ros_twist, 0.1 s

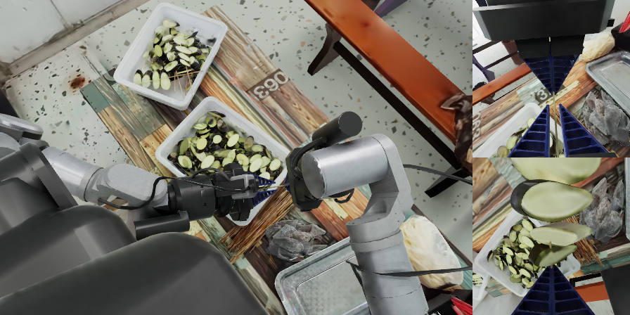R 364 77 209, 4 21 -98, -50 -84 -20, 3. L 333 97 207, 84 -40 -36, -49 -85 -20, 16. Camera 148 -2 930, 22 26 -94, 77 -63 0

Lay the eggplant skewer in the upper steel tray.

right_twist: {linear: {x: -0.002, y: -0.007, z: -0.002}, angular: {x: -0.01, y: 0.00, z: -0.02}}
right_gripper: {position: 0.000}
left_twist: {linear: {x: -0.097, y: 0.049, z: 0.064}, angular: {x: 0.00, y: 0.00, z: 0.00}}
left_gripper: {position: 0.016}
